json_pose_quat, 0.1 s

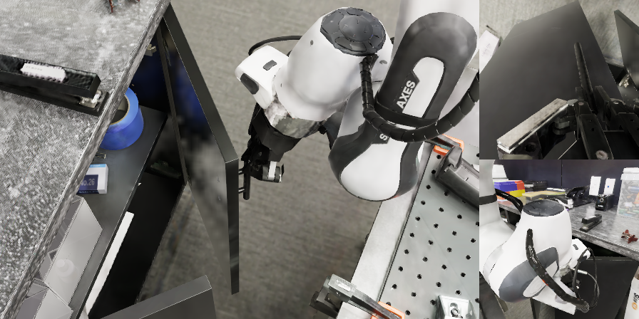R 541 -10 -145, 28 14 -95, -47 88 -1, 13. Camera 368 375 725, 20 -39 -90, -90 -45 0
{"arm": {"position": [0.541, -0.010, -0.145], "rotation": [0.153, -0.240, 0.958, 0.033], "gripper": 0.013}}

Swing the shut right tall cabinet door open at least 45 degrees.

{"arm": {"position": [0.512, -0.057, -0.145], "rotation": [0.123, -0.245, 0.961, 0.032], "gripper": 0.000}}
